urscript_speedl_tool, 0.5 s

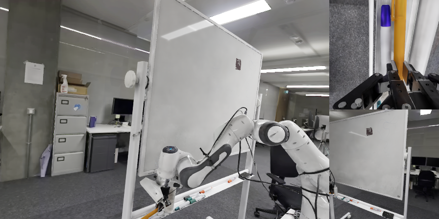R 33 549 834, -7 97 22, -66 -21 72, 13. Camera 577, 1 5 100, 99 -12 0

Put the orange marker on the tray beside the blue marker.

speedl(in_tool([-0.001, -0.001, 0.000, 0.01, 0.00, 0.00]), a=5)
rq_move(172)
